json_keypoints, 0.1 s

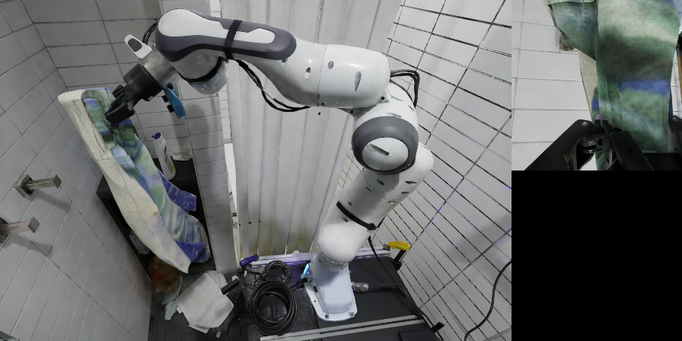R 162 615 616, -29 81 -52, -94 -33 0, 34. Camera -394 308 906, 75 -9 -65, -12 -99 0
{"arm": {"points": [197.0, 517.9, 678.5, 187.9, 623.6, 616.3, 137.0, 605.5, 616.5]}}

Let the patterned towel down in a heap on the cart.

{"arm": {"points": [197.0, 485.3, 725.3, 164.1, 583.1, 663.1, 145.8, 575.0, 663.2]}}
